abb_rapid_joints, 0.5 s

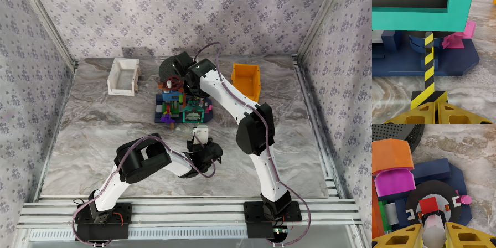R joints 37 128 126 -69 19 43, 435 -48 154, 43 -10 -90, -19 -98 2, 15. L joints -68 126 59 30 -59 -35, 317 -54 33, 95 -3 -31, -2 -100 3, 0. Camera -161 -6 947, 49 1 -87, -1 -100 -1
T_ROB_R: MoveAbsJ [36.8,128.2,125.6,-69.4,19.3,43.4], vmax, fine, tool0;
T_ROB_R: g_MoveTo 15.0;
T_ROB_L: MoveAbsJ [-67.5,126.4,59.4,29.9,-58.6,-34.6], vmax, fine, tool0;
T_ROB_L: g_MoveTo 0.0;

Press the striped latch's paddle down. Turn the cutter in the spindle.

T_ROB_R: MoveAbsJ [36.7,127.8,126.3,-69.2,19.1,43.3], vmax, fine, tool0;
T_ROB_R: g_MoveTo 1.9;
T_ROB_L: MoveAbsJ [-67.4,126.7,59.4,26.9,-58.1,-35.1], vmax, fine, tool0;
